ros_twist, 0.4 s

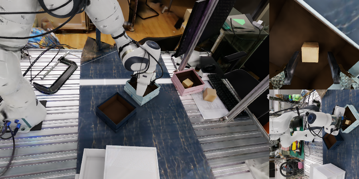R 567 94 35, 0 0 -100, -37 -93 0, 53. Camera 317 -508 773, 22 63 -74, 97 -17 15

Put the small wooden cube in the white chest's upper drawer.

twist: {linear: {x: 0.001, y: 0.000, z: 0.001}, angular: {x: 0.00, y: -0.01, z: 0.01}}
gripper: {position: 0.040}
